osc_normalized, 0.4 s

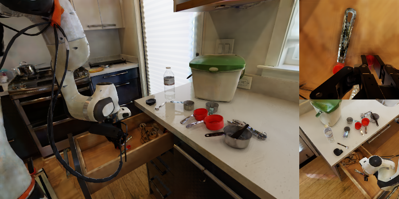R 382 91 -133, 0 0 -100, -39 92 0, 18. Camera 85 -458 386, 65 64 -41, 67 -73 -8

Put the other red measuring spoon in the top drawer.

[-0.002, -0.001, -0.004, 0.000, 0.000, 0.000, 1.00]
